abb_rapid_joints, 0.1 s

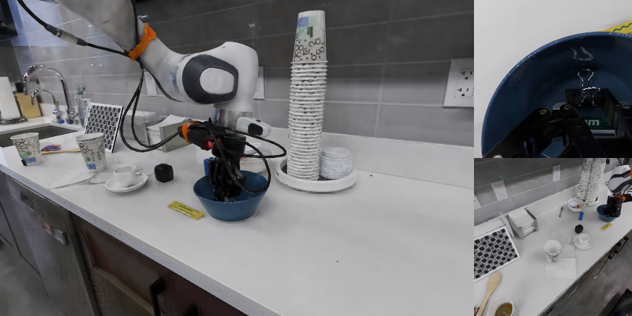R joints -17 28 -2 -105 1 122 2, 555 -193 27, -19 7 -98, 36 93 0, 32. Camera 140 -564 334, 75 57 -34, 59 -80 -5
MoveAbsJ [-17.4,28.2,-2.1,-105.2,0.9,121.6,1.5], vmax, fine, tool0;
g_MoveTo 32.1;

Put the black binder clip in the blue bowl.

MoveAbsJ [-17.4,28.6,-2.1,-104.6,1.0,121.5,1.4], vmax, fine, tool0;
g_MoveTo 0.0;
